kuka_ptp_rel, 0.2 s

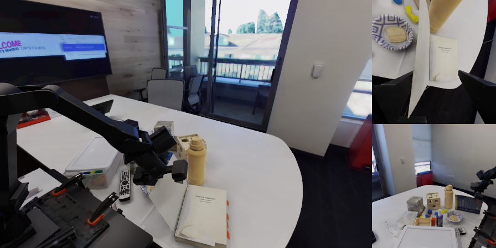R joints -41 109 64 -18 -8 -59, 340 -265 211, 43 -19 -88, 27 -90 33, 86. Camera -11 -532 648, 79 44 -43, 49 -87 -1

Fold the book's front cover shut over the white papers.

PTP_REL {A1 -2.17, A2 3.57, A3 5.65, A4 -5.21, A5 -2.91, A6 -0.78}
GRIP(85.9)
